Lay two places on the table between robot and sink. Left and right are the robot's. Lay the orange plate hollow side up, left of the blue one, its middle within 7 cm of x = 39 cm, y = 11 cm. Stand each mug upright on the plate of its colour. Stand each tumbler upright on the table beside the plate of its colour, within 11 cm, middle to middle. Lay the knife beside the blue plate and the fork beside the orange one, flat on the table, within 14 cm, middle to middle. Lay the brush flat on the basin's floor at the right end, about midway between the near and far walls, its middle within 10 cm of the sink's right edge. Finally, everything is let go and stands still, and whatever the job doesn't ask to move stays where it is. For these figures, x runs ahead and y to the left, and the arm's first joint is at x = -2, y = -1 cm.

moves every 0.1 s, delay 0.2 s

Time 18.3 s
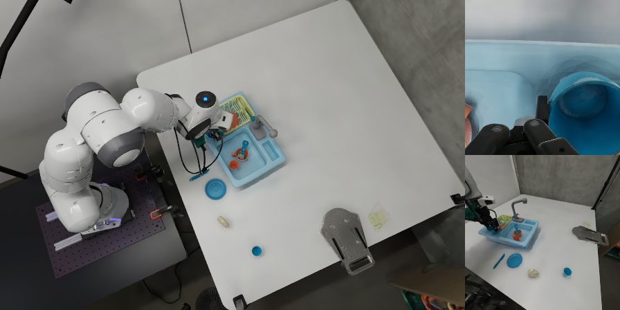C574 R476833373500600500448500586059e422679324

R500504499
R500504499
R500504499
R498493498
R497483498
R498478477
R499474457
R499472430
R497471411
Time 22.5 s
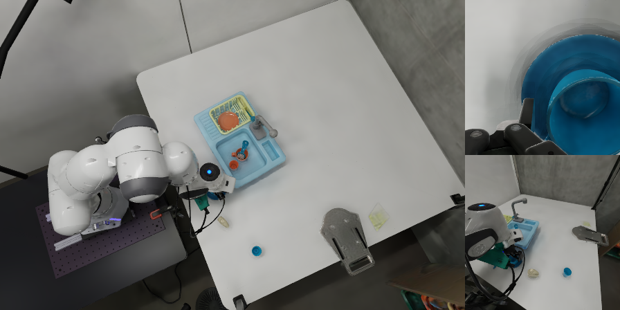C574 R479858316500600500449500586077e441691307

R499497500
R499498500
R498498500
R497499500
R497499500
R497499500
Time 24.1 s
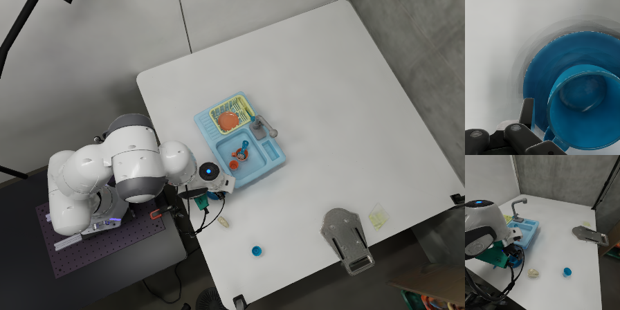C574 R479855316501600500449500586077e439689307

R526453453
R537478433500500501495
R543499424501500502495
R550512425
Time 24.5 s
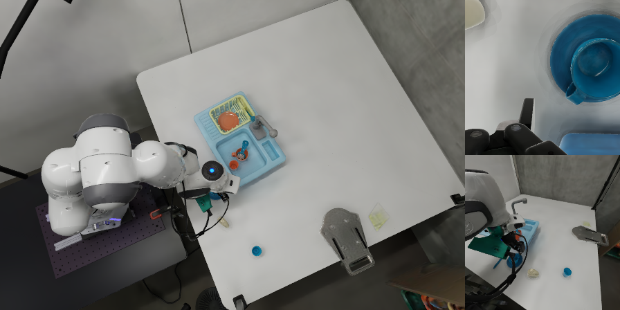C574 R485836309501600500449501586076e427676300

R555518429
R558522432
R560525433
R560525434
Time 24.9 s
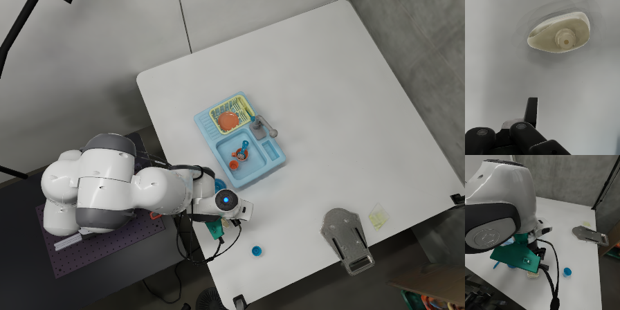C574 R496834285501600499449501586072e429677288

R560525435
R555524442
R550523448
R541522460501500500494
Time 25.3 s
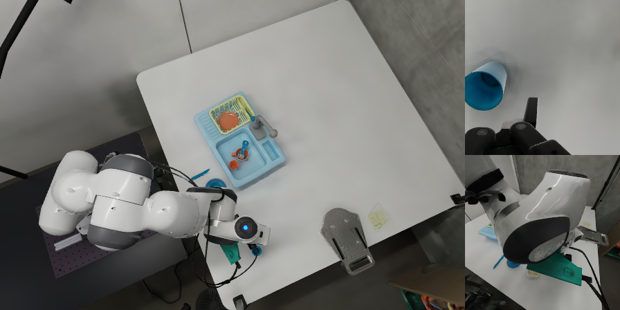C574 R511837265500600499449501586072e435685279

R533520469501500500494
R525518480501501501495
R519515486
R515513491
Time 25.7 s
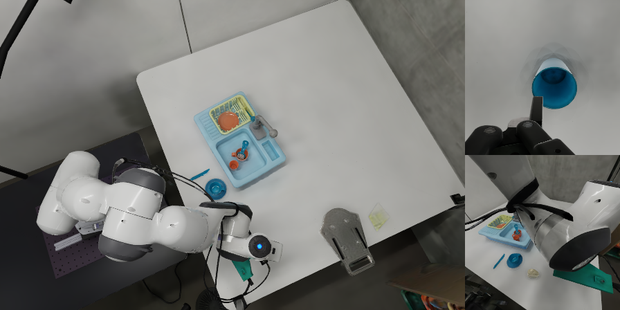C574 R520840252501600499449501586065e439692273

R511511493
R508511494
R507511495
R506511495
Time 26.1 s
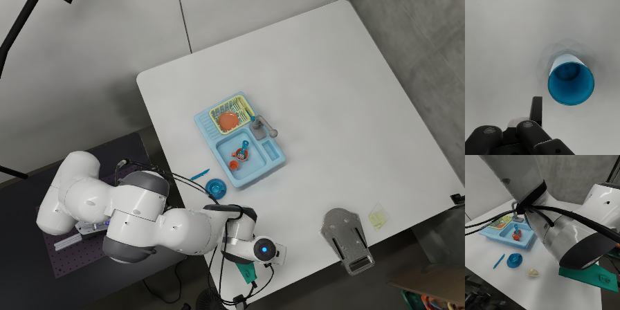C574 R523841251500600499449501586066e441695272

R506511495
R505510496
R504507497
R503504499
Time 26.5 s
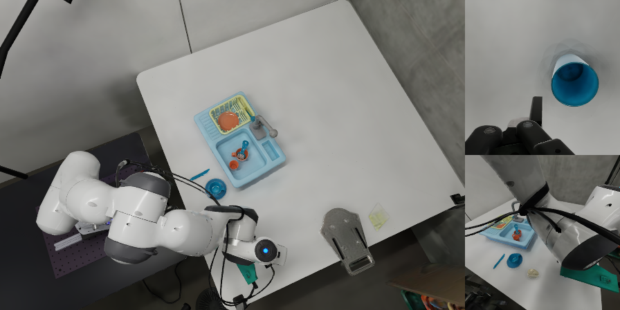C574 R523841250500600499449501586066e441696272

hold
R500498501
R499497501
R498497500
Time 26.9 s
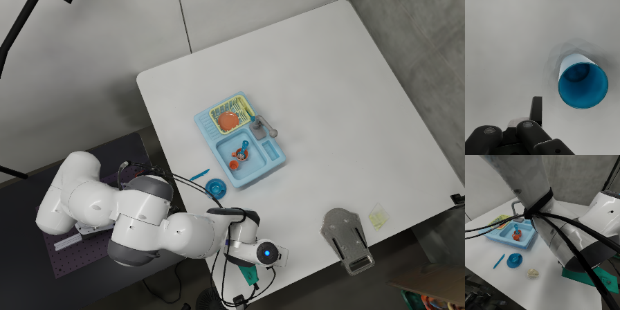C574 R525844249500600500450500587066e443698270

R498498500
R498498500
R498498500
R498498500
R498498500
R498498500
R497508499
R497519499
R497530499
R497539498
R501539496
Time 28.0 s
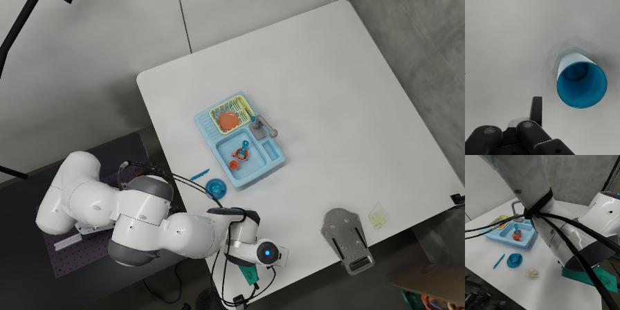C574 R524845250499600500450499586066e443699270

R506535494
R508526493499499497500
R510520492499499497500
R510514492498499497500
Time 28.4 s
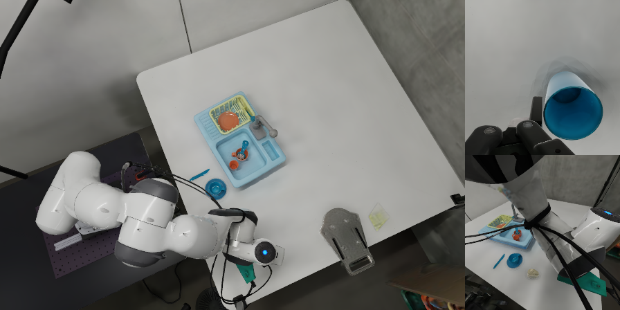C574 R522853251497600502450497586066e445704269

R509510493498500497500
R509509494498500497500
R508508494498500497500
R507507494498500497460
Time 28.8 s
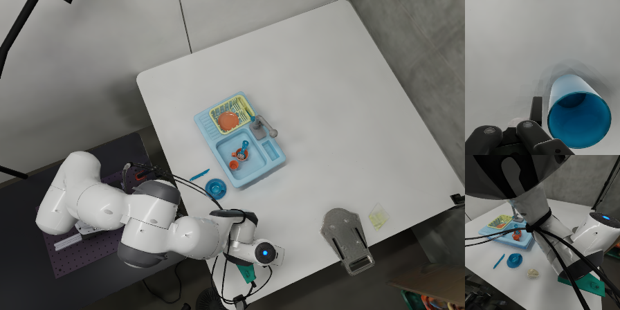C574 R522855250497600502450497586066e446706269

R505506495498500497460
R504506496499500498460
R503506496499499498460
R503505496499499498460
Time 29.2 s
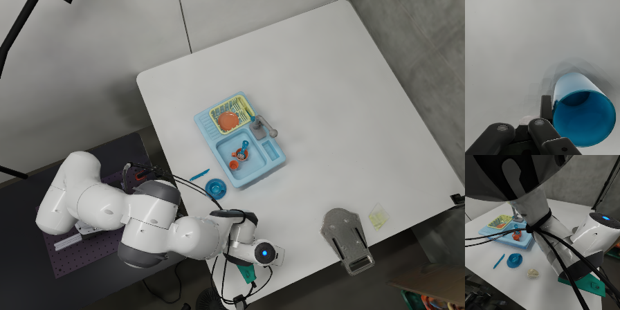C574 R523856250498600501450498586049e446706269

R503505496499499498460
R503505497499500498460
R502505497499500499460
R501505498
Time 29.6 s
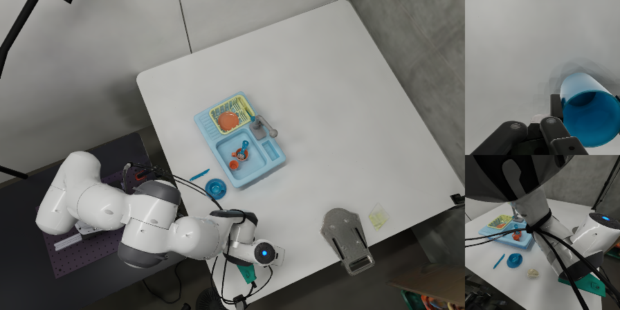C574 R523856250499600501449499586042e446706269

R500505498
R500505498
R499505499
R499505499
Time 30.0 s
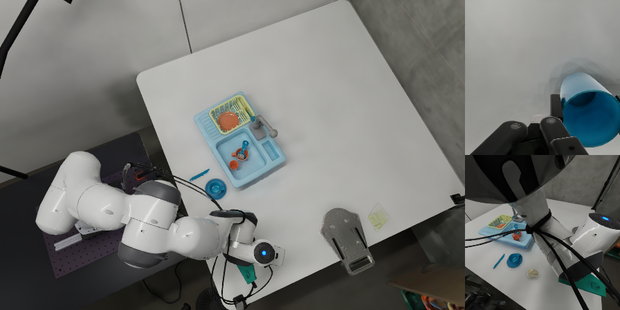C574 R524856249500600501449500586042e446706269

R499505499
R499505499
R499505499
R499505499
R499505499
R498494498
R497484498
R487476516
R476469534
R461464559
R449461578
R441459588
R435458589
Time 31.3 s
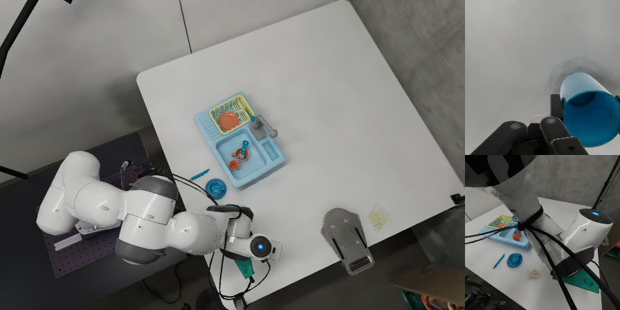C574 R520853257501600500448500586042e445701273

R433458585
R433459580
R442475562
R452491547
